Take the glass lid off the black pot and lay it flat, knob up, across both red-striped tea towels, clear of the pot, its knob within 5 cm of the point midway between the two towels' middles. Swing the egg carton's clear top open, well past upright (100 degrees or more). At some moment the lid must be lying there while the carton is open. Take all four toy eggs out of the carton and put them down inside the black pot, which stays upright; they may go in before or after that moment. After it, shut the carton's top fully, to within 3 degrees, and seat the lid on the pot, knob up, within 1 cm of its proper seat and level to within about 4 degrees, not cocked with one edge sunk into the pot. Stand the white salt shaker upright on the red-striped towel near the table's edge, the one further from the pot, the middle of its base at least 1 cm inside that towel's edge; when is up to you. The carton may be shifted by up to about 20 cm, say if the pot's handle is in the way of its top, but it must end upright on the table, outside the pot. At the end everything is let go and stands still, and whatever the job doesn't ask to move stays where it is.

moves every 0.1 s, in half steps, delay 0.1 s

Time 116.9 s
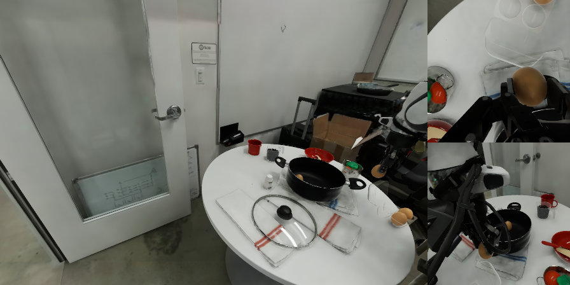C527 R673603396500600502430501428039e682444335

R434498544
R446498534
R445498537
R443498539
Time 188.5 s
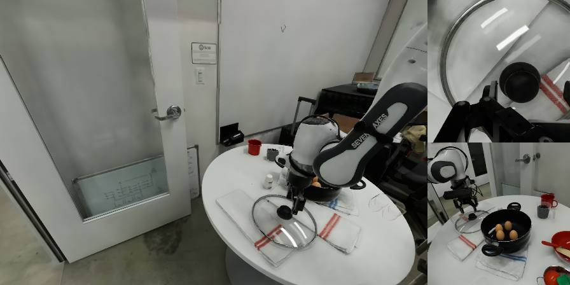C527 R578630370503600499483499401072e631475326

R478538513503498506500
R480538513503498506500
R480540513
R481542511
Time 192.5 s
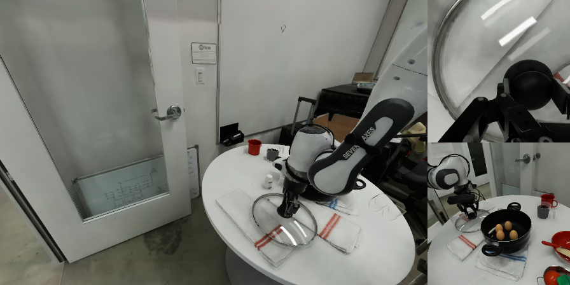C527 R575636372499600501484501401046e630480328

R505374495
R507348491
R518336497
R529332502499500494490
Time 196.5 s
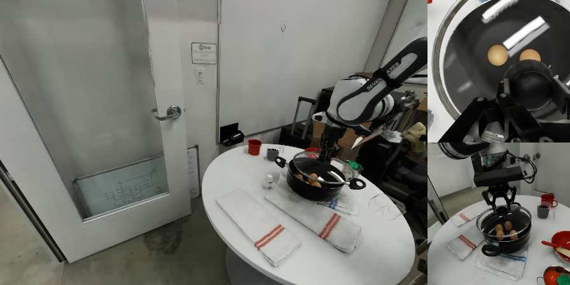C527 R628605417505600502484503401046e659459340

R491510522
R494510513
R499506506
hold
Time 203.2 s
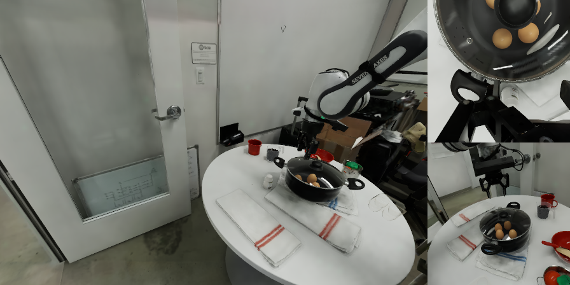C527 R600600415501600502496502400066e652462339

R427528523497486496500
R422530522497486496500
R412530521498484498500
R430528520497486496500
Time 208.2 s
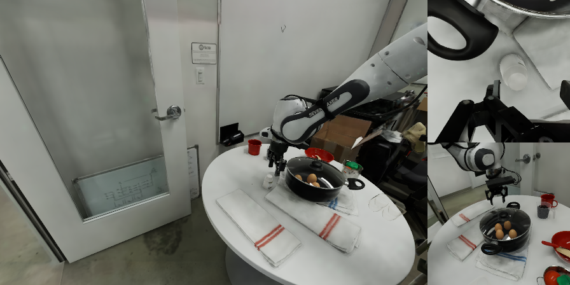C527 R574625417502600499510499400066e640494344

R485556524
R484552527
R483550525
R485540524
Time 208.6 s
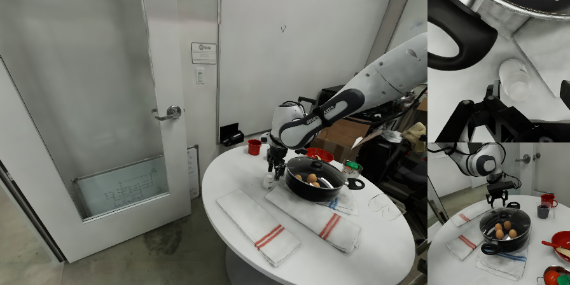C527 R575631417502600498510498400066e639500345

R487536522
R487534522
R487536520
R489538520
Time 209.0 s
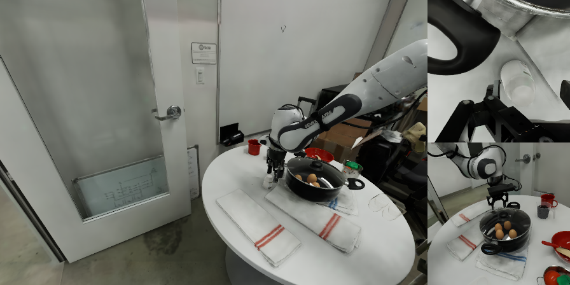C527 R574634417502600499510499400066e639503345

R489538518
R490532518
R489526518
R489520518
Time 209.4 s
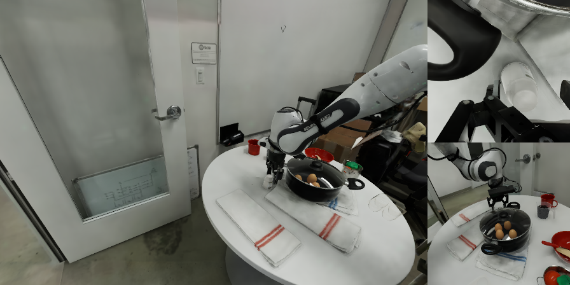C527 R574637417502600499510499400066e639506345

R489518518
R490518518
R490518516
R492516515
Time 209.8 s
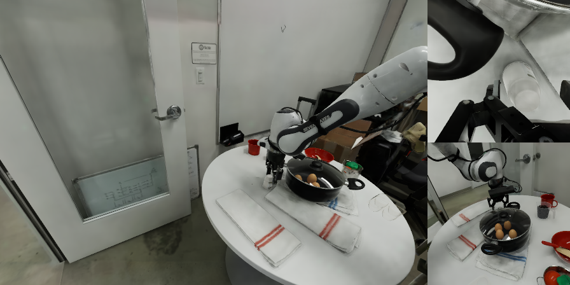C527 R574638418501600499510499400066e639507345

R492510515
R492502513
R493496509
R497494505
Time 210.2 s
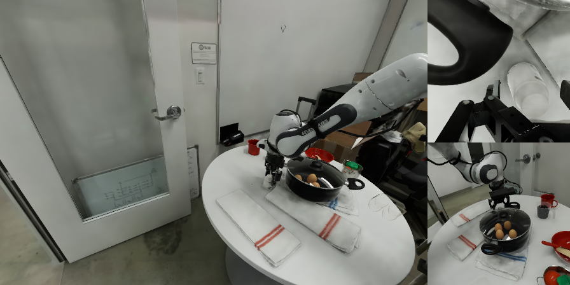C527 R573640419501600500510500400066e639510345

R500496500
R502498498
R504498497
R504498497
R504498497
R503498495
R503498495
R501498496
R501498496
R501498496
R501498496
R501496496
R500496498
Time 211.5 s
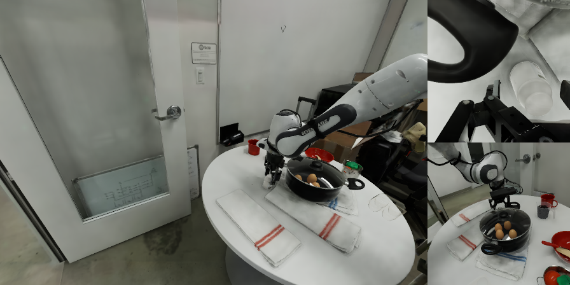C527 R573640420500600501510501400066e639511345

R500494498
R500496498498500500460
R500498498498500500460
R500500498498500500460
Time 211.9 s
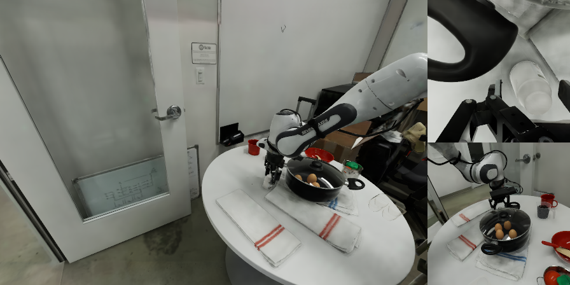C527 R573639420500600501510501400058e639510345

R499500496498500500460
R499500496498500500460
R499500496498500500463
R499500496498500500463
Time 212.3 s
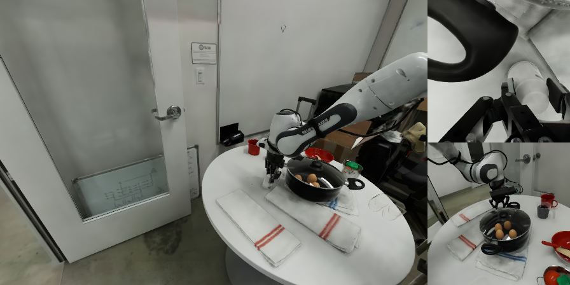C527 R573639420500600501510501401038e639510345

R499500496498500500463
hold
hold
hold
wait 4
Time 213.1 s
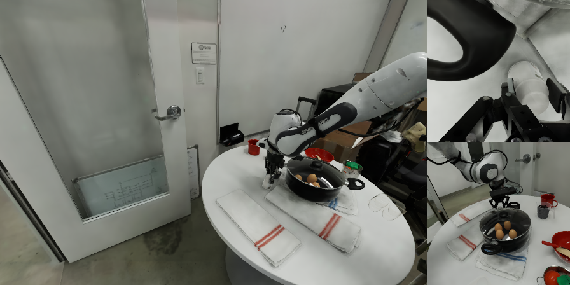C527 R573639420500600500510500401038e639510345

hold
R498488500
R494476499
R476464489
R459454480
R442456462
R433462445
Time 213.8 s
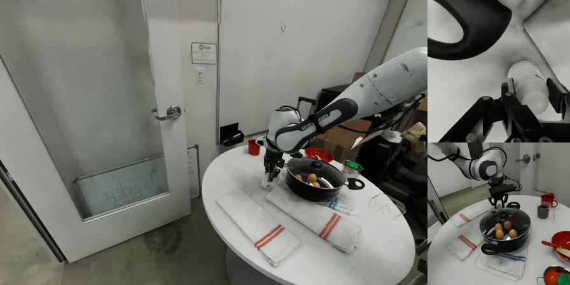C527 R569635418499600499511499401038e639507345

R434472439
R441482432504504497490
R449490429504506497490
R453492428504506497490
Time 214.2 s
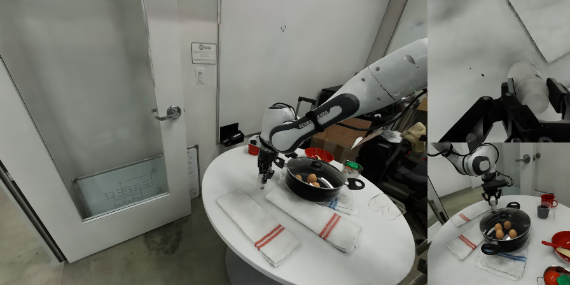C527 R558631407499600498513498401038e634504340

R453492428504506497490
R449492429506506499490
R449492431506506501490
R447492431508506501490
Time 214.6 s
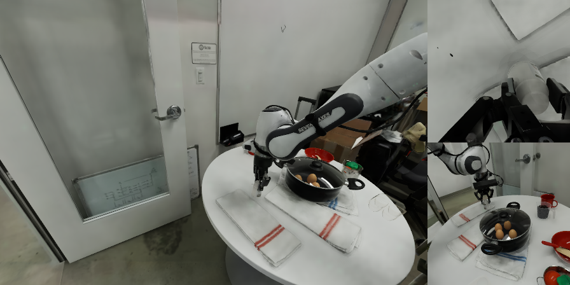C527 R552630396501600497512497401038e630501336

R447492431508506501490
R448492435508506501490
R464494461508506501490
R470504472509506503490
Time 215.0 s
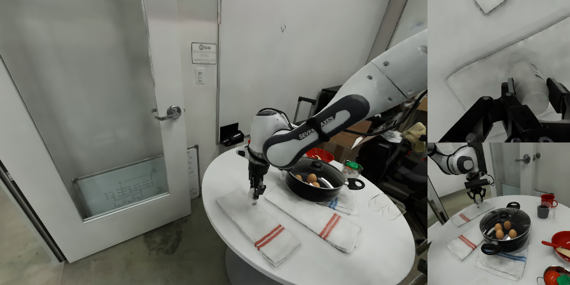C527 R544629383501600497512496401038e627499331

R475512479509506503490
R475518483509506503490
R478516489509506503490
R479522497509504503490
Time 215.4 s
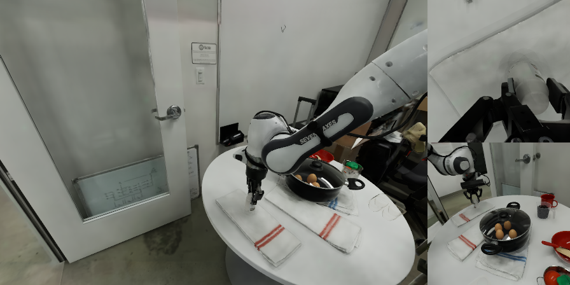C527 R542630377502600496512496401038e625499328

R483528507509504503490
R483534511509504503490
R482536515509506505490
R478532517509506505490
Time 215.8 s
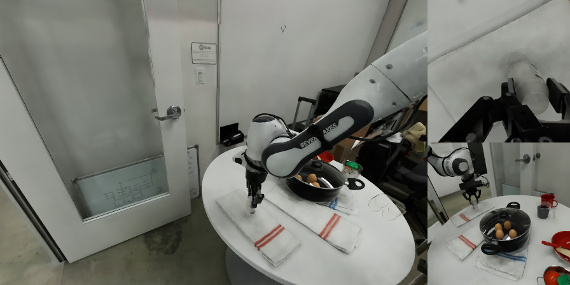C527 R542632375502600496512496401038e624500328

R476532518509506505490
R474530518509504505490
R474530518509504505490
R474526518509504505490
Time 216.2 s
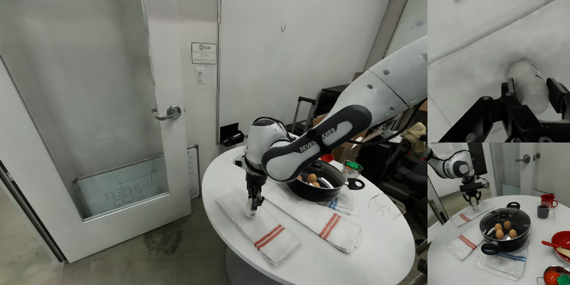C527 R542635375502600496512496401038e624502328

R474522518509504505490
R474518518509504505490
R476514518509504505490
R476514518509504505529
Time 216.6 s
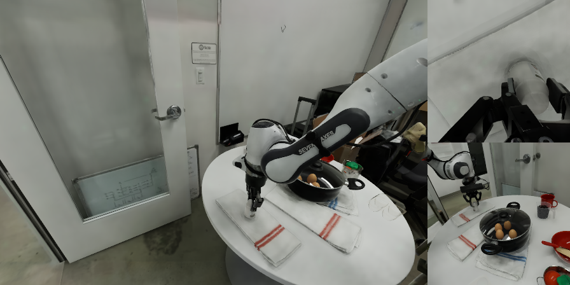C527 R542636375502600496512496401038e624503328

R476514518509504505529
R480512515509504505529
R486510514509502503521
R492504511506502501511
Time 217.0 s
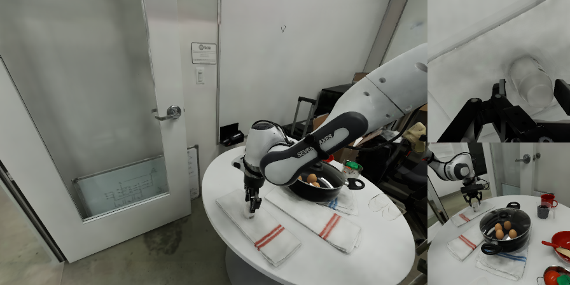C527 R540637376500600498510498401059e624505327

R497500509
R499496506
R503496504
R504496501
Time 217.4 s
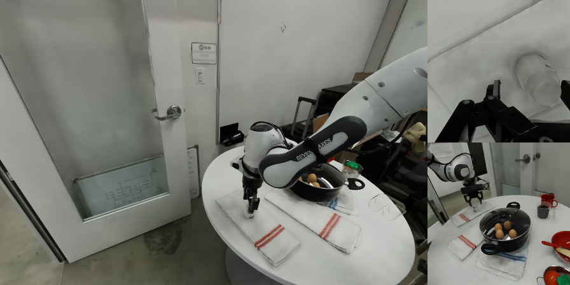C527 R538638377500600500510500400066e623507327

R506498499
R506498497
R506498497
R506498497
R506498497
R504498497
R503498495
R503498495
R504498497
R502496498
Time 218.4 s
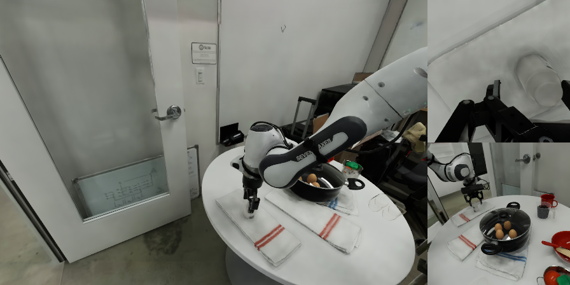C527 R539638378500600501510501400066e623507327

R502496498
R500496498
R500496498
R500496498
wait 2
R500480498
